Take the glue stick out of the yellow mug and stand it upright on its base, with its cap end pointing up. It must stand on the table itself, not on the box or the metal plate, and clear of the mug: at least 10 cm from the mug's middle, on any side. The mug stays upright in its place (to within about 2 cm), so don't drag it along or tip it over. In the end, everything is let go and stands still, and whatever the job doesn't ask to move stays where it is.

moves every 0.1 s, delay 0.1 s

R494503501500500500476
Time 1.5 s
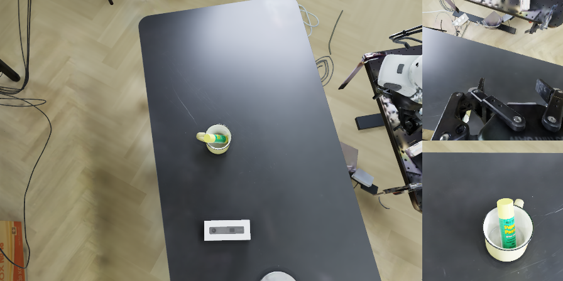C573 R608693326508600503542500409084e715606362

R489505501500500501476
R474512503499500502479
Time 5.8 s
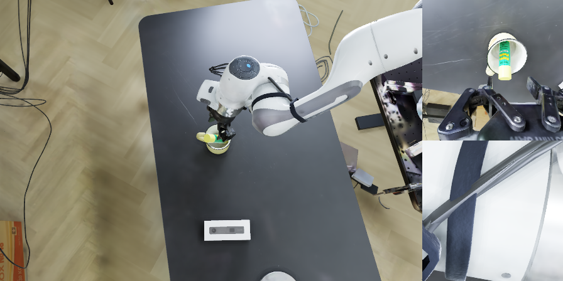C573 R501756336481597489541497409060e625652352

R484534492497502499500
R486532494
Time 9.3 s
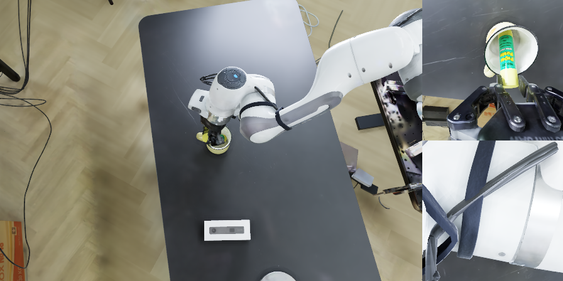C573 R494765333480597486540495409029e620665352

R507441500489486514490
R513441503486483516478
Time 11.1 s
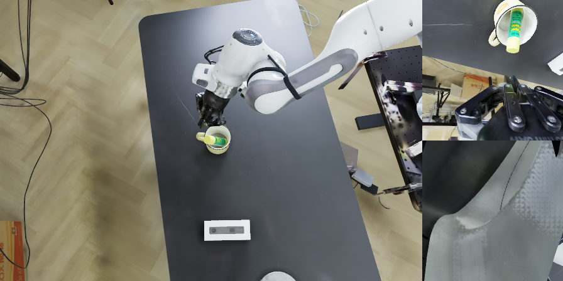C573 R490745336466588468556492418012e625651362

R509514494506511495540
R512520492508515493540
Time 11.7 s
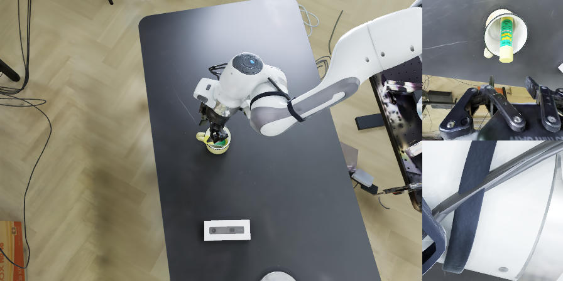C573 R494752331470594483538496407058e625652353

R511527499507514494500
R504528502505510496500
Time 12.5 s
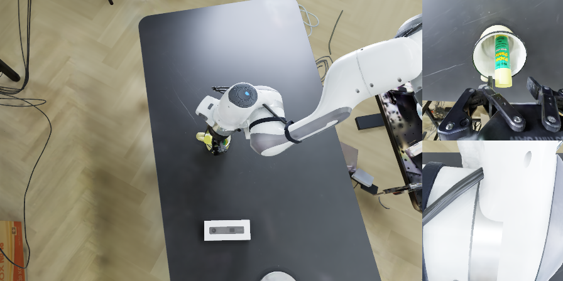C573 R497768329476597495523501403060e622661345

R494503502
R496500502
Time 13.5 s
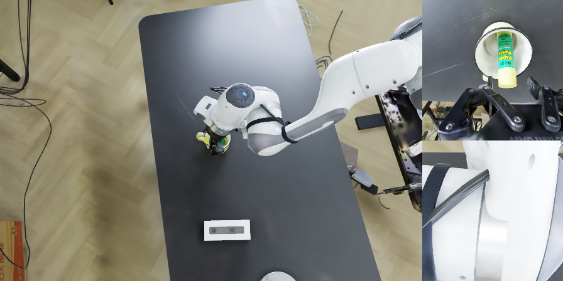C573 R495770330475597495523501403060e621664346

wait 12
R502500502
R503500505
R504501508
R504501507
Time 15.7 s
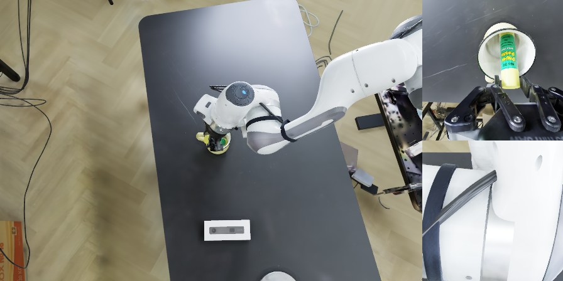C573 R495770332475597495522501402034e621664346

R504499501500499501470
R504499501500499501470
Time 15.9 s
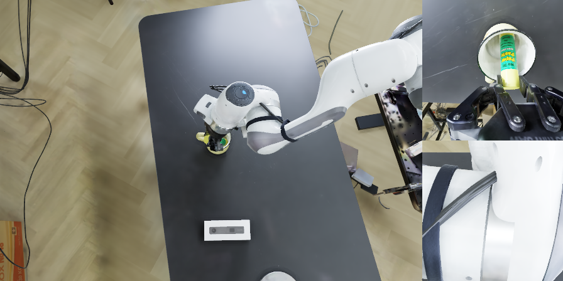C573 R495770332475597495522501402030e621664346

R503499501500500500470
R503499501
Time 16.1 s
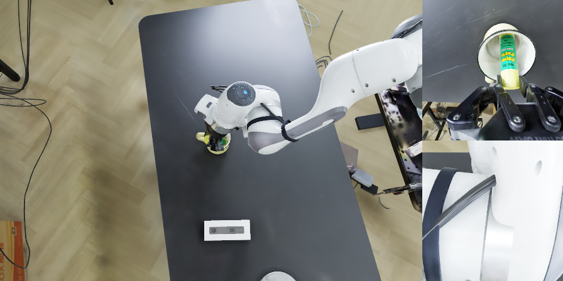C573 R495770332475597495523501403030e621663346

R502499500
hold
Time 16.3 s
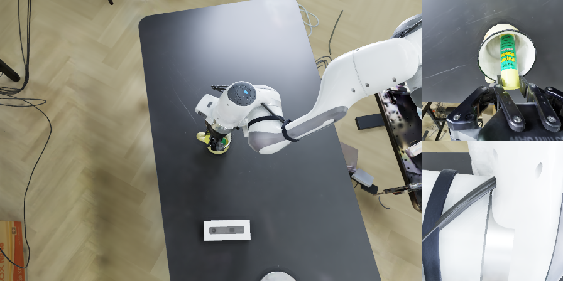C573 R496770332475597495523501403030e622663346

hold
hold
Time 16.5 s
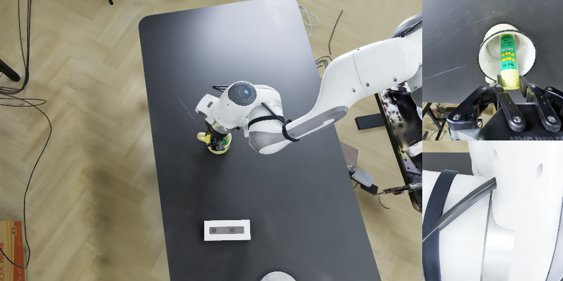C573 R496770332475597495523501403030e622663346

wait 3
R499495500
R498490500
R497478500500500502490
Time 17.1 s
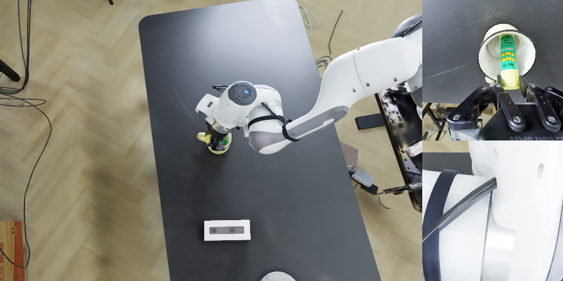C573 R496770332475597495522500403030e622662346

R497467501500500503490
R498454503498500508490
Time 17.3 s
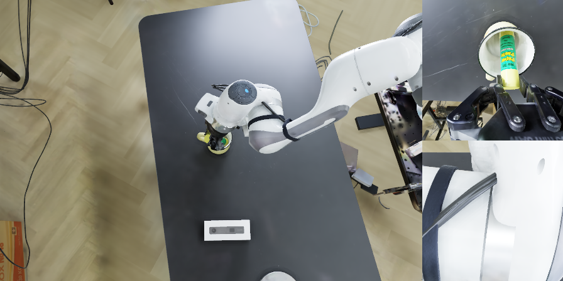C573 R495767332474596495522500403030e622661346

R499445505497500512490
R502441513496500517490
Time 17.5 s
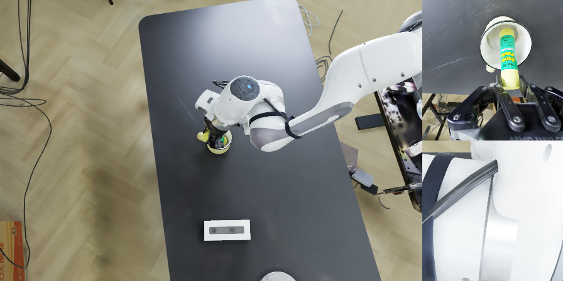C573 R494761332470595494522501402030e624657347

R507441520495499520490
R511451534495499522490
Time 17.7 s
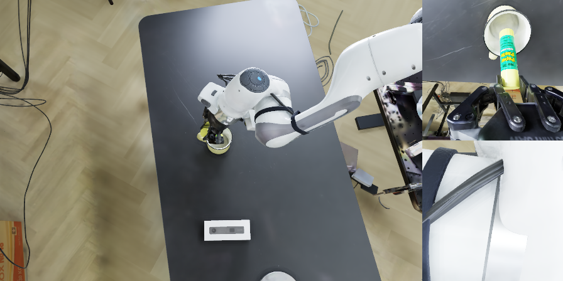C573 R492752333461592492522501402030e626650348

R514460545495499523490
R515476556495499521490
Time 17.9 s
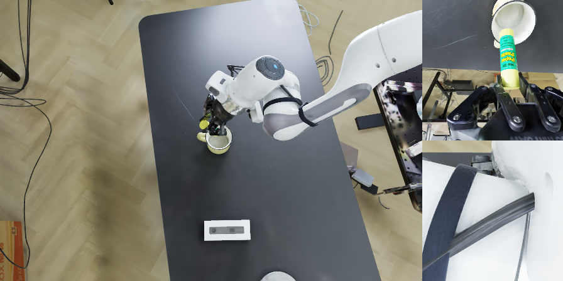C573 R492744338450586489522500402030e629644352

R514489562496499520490
R510503563496499518490
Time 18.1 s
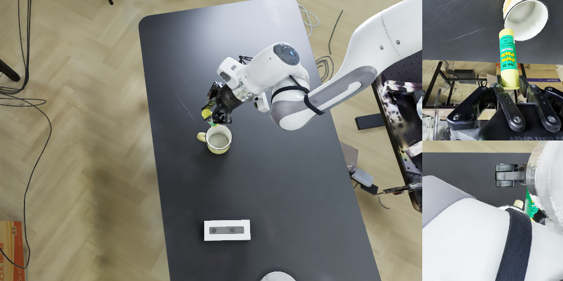C573 R494741346441580487522500402030e632640360

R505513562496500516490
R499527554497500514490
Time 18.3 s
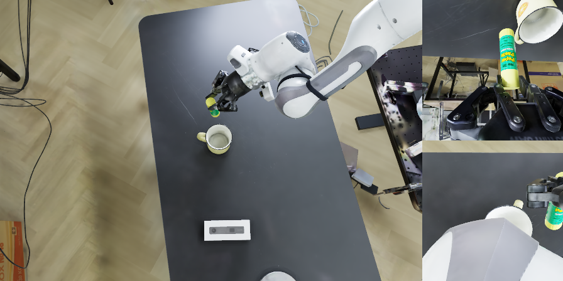C573 R497742356435575485523500403030e633639371

R493538547497500513490
R488547533497500511490
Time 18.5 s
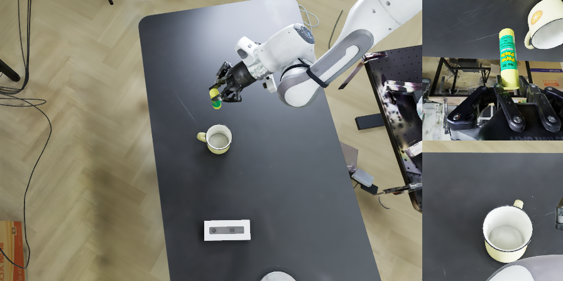C573 R499745365432571484523501403030e634642381

R485551523497501509490
R482546515498501507490
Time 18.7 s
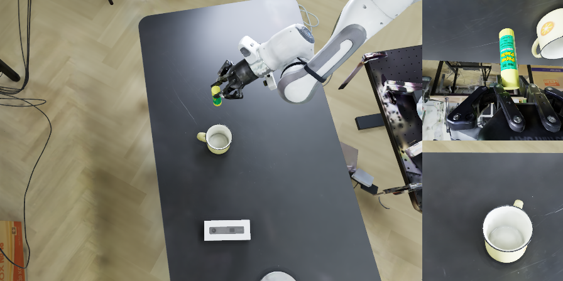C573 R501756370429569483524501403030e632650390

R479538510498502506490
R477524508498502506490
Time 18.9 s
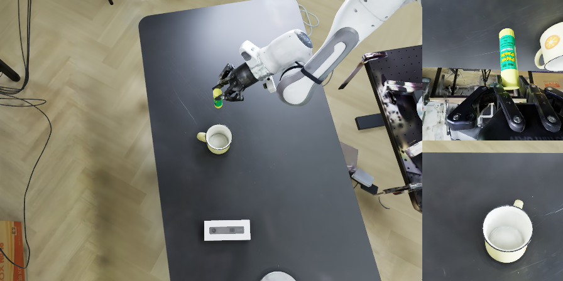C573 R501761371429569483524500403030e631655393

R478514508499502506490
R479505509499502505490
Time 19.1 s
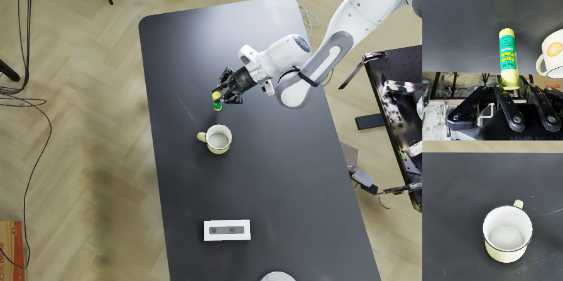C573 R501766370429568482524500403030e630659394

R481500509500501505490
R482498509500501505490
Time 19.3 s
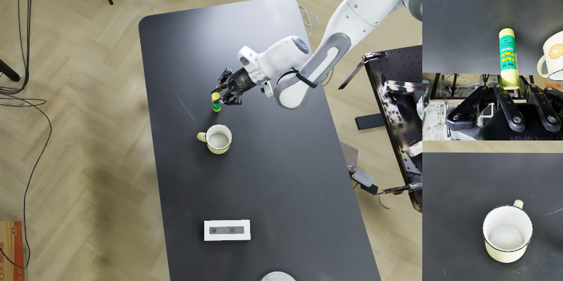C573 R500767371428568482523500403030e629661394

R483498508500501505490
R484499508500501504490
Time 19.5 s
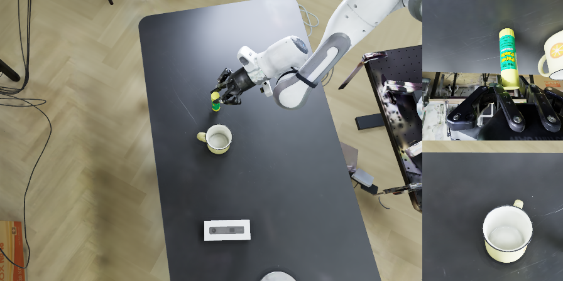C573 R500767371428567482524500403030e629661394

R485500508499502504490
R486500508499502504490
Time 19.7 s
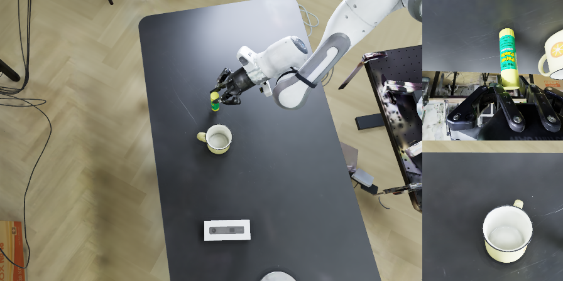C573 R499767371428567482524500403030e629662394

R489499507499502503490
R493499505
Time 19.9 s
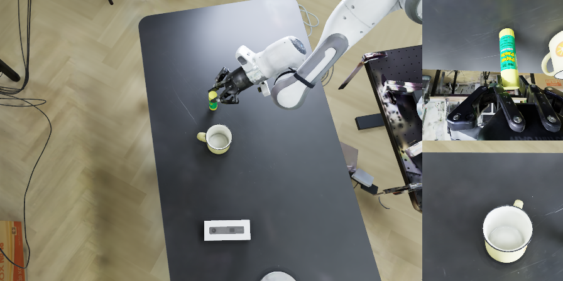C573 R497767372426565483523501403030e628664394

R497498502
R500497500
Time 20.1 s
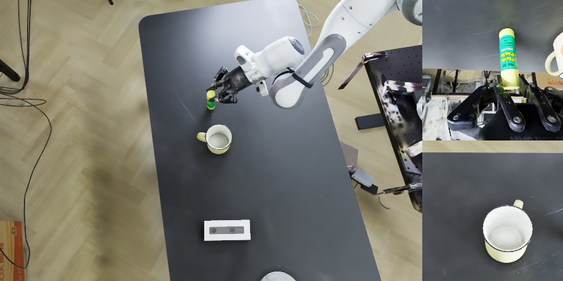C573 R496767373425565483523501403030e628666395

R501497499
R502498499
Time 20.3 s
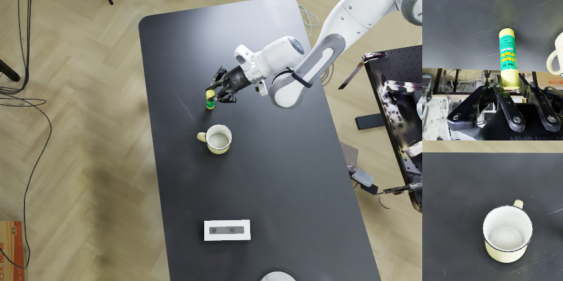C573 R495767373425564483522501403030e628666395

R503499499
R503499500
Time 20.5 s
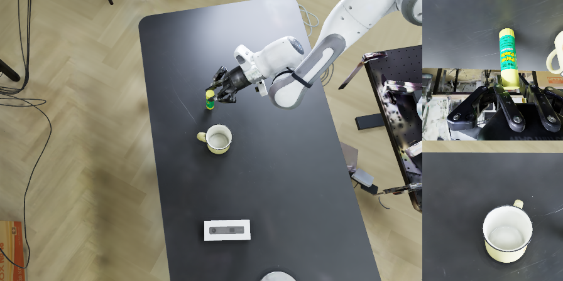C573 R495767373425564483522500402030e628666395

R503499500
R503499500
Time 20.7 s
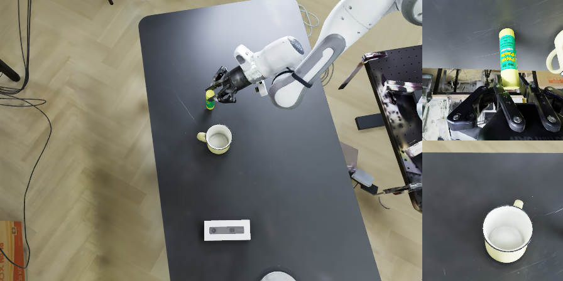C573 R495767373425564483522500402030e628666395

R503499500
R503499500
R503499500
R503499500
R503499500
R503500500
R503500500
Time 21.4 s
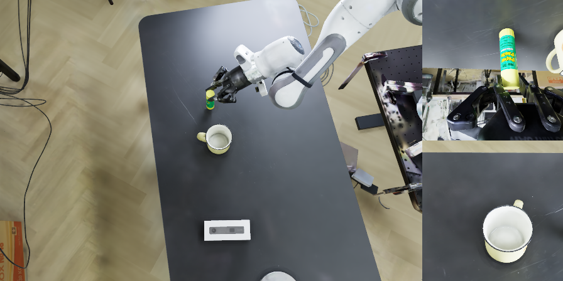C573 R495766373425564483522500402030e628665395

R502501500
hold
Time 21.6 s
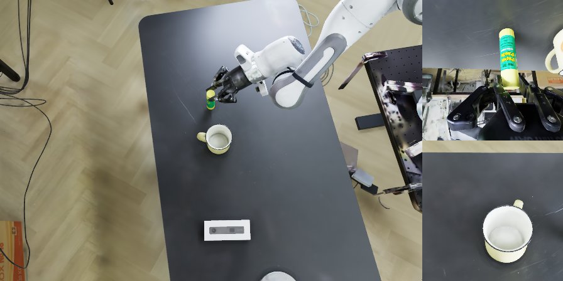C573 R496766372425564483522500403030e628665395

hold
hold
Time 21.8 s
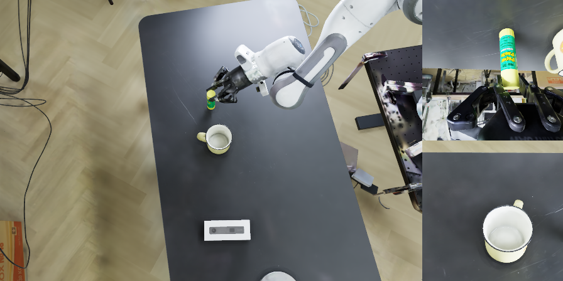C573 R496767373425564483522500403030e628665395

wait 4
R499503500
R499506500
R499509500
R499511499
R498510498
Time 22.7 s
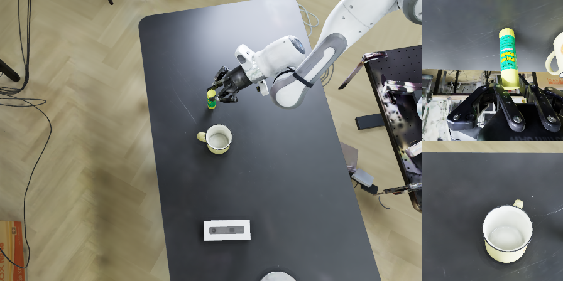C573 R497767373426565483522501402030e628665395

R497509497
R497507497499500500540
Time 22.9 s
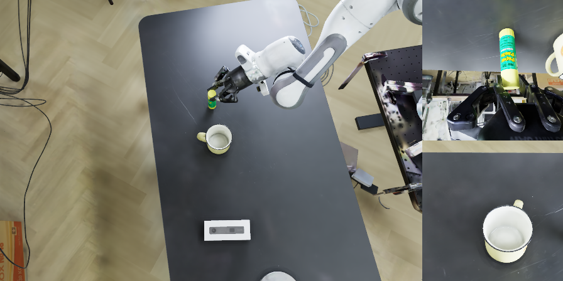C573 R497768373426565483522501403030e628665395

R496505498499500501540
R496505498499500501540
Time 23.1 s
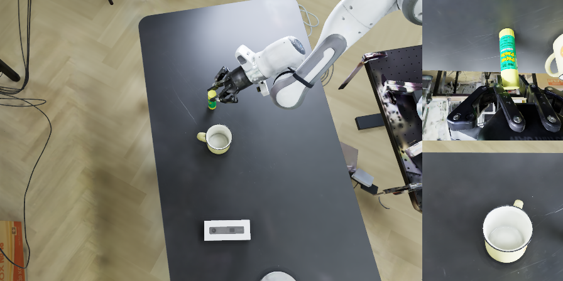C573 R497768373426565483522501403038e628665395

R496504498500500501540
R500499500500500501537
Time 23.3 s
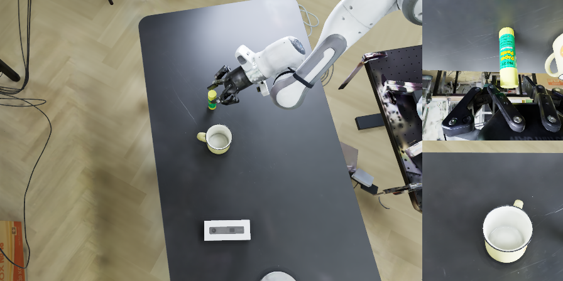C573 R497768373426565483522501403051e628665395

R503493500499500501529
R513477503499500501520
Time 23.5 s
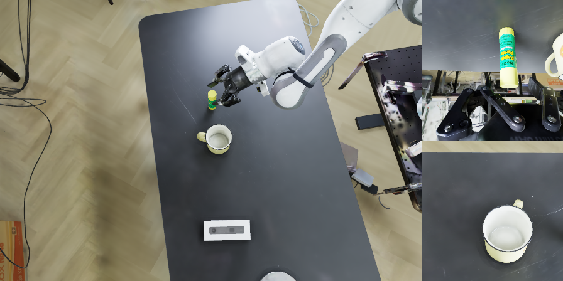C573 R497768373426565483522501403069e628665395

R522463505499500500511
R530451506
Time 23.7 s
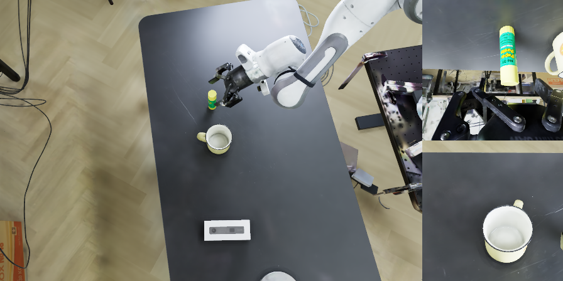C573 R497766374426565484522501402083e629663395

R536445505
R533454503
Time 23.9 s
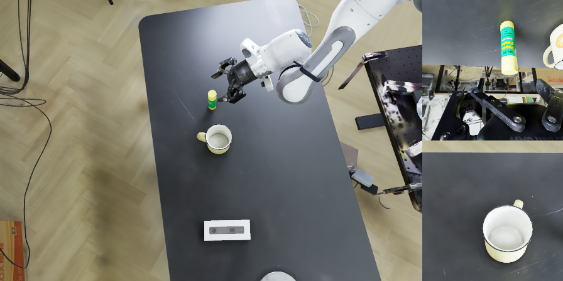C573 R501756375425564484522500402084e634655397

R530465500
R521481498
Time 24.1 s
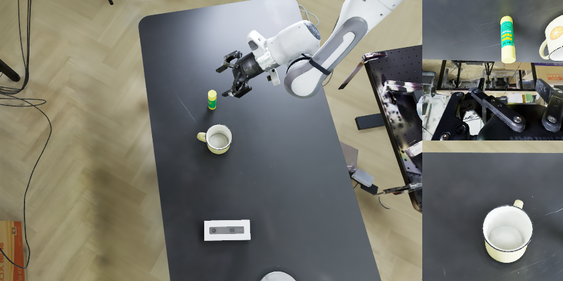C573 R504751376425564484521501402084e637650398

R513491495
R506497495
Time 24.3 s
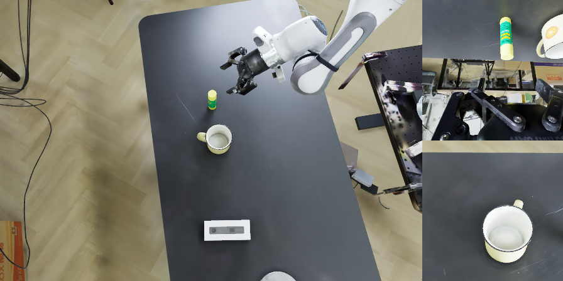C573 R508748377426565484522501402084e639646398

R502498495
R500497496
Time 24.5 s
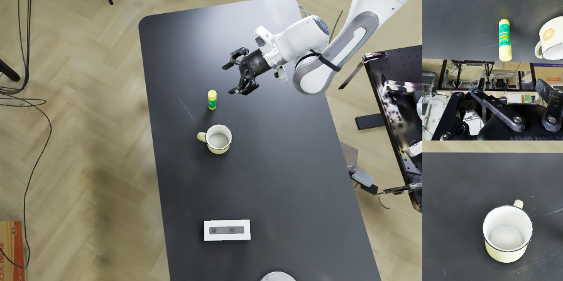C573 R509748376426565484522501402084e640645398

R499496497
R499496498
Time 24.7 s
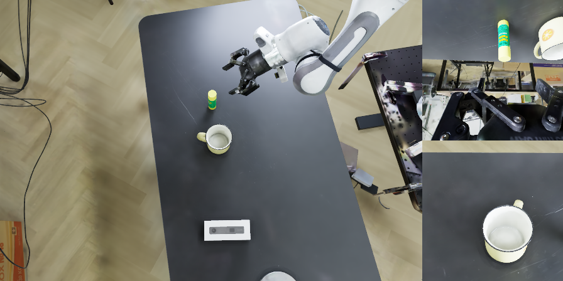C573 R509748376426565484522501402084e640645398

R499498498
hold
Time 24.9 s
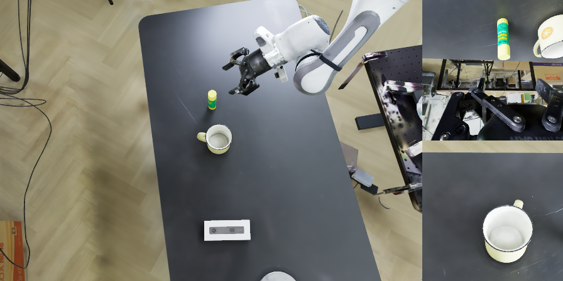C573 R509747376426565483522500402084e640645399

hold
R499502500
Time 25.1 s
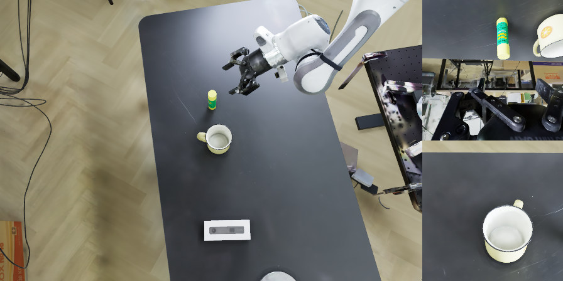C573 R509747376426565483522500402084e640645399

hold
hold
